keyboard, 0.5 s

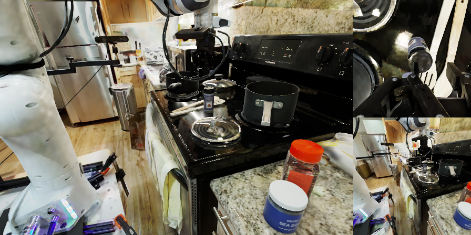R 109 160 712, 1 100 2, -66 -1 75, 42. Camera 307, -3 44 90, 100 6 0

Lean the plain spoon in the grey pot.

> a2 f55 w89 k3 e4 j3 x1
